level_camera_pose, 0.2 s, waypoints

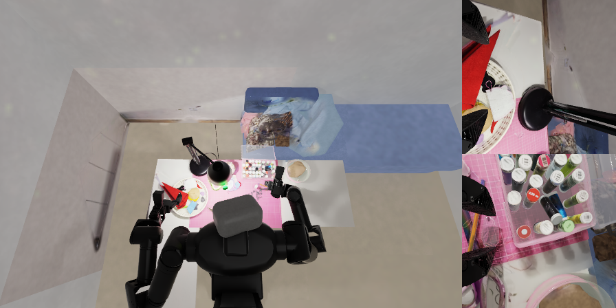R 259 1362 254, 7 95 31, 97 0 -23, 45. L -367 1234 186, 9 71 70, 99 0 -12, 91. Camera 1394, -1 95 32, 100 1 0
R565841314507595531597500477045 L408809297509571570599500488091

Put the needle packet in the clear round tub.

R566835314507594533598500479000 L408809297508571570599500488091
